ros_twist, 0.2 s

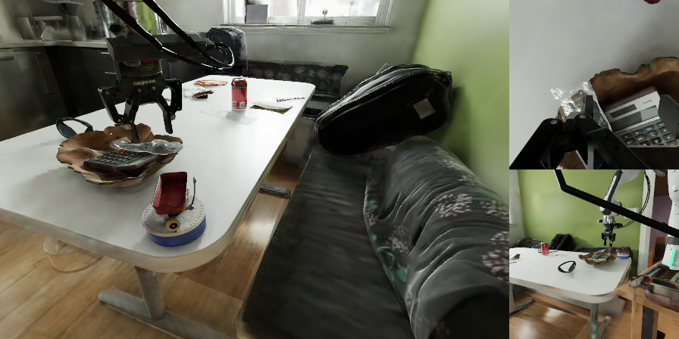R 483 -62 117, 2 -1 -100, -99 14 -2, 64. Camera 263 -514 307, 66 56 -50, 65 -76 3

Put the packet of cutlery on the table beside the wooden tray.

twist: {linear: {x: 0.080, y: 0.221, z: 0.017}, angular: {x: -0.02, y: 0.00, z: 0.90}}
gripper: {position: 0.064}
